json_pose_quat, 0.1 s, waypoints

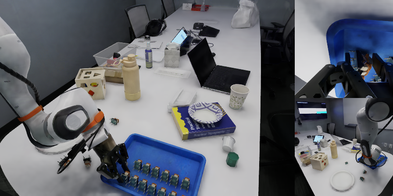R 364 -127 28, -11 -50 -86, 99 -6 -10, 41. Camera 20 -385 641, 76 34 -56, 38 -92 -4
{"arm": {"position": [0.364, -0.127, 0.028], "rotation": [0.147, 0.692, 0.670, -0.225], "gripper": 0.041}}

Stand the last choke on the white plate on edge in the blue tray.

{"arm": {"position": [0.365, -0.127, 0.029], "rotation": [0.153, 0.690, 0.671, -0.225], "gripper": 0.000}}
